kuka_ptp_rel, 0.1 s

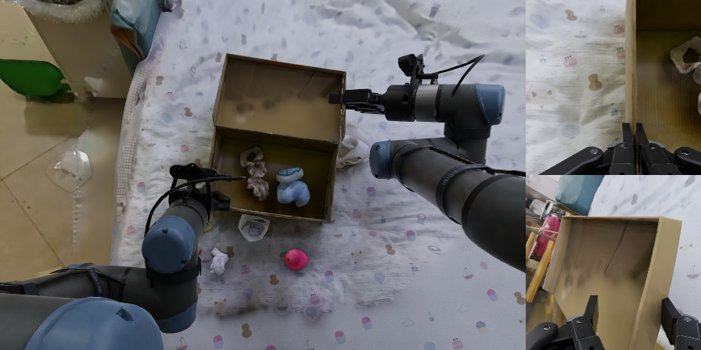R joints -83 -129 -99 3 144 19, 697 -134 196, 32 85 -42, 36 -52 -77, 53. L joints -91 -106 -143 22 90 3, 504 153 110, 67 -2 -74, -7 -100 -4, 5. Camera 118 9 921, 47 2 -88, 5 -100 0

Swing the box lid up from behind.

R: PTP_REL {A1 0.19, A2 0.76, A3 -0.80, A4 0.85, A5 -0.62, A6 -1.79}
R: GRIP(53.9)
L: GRIP(0.0)
